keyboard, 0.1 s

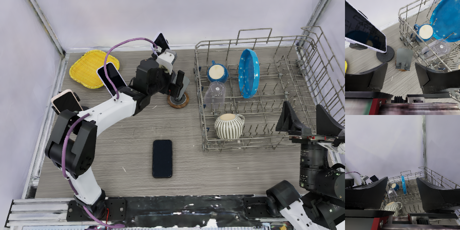R 320 572 342, 8 -44 89, 98 21 2, 87. L -31 782 602, 49 43 76, 84 -1 -54, 86. Camera 945, -3 87 50, 100 3 0

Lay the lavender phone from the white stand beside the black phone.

L> a9 r2 s1 q4
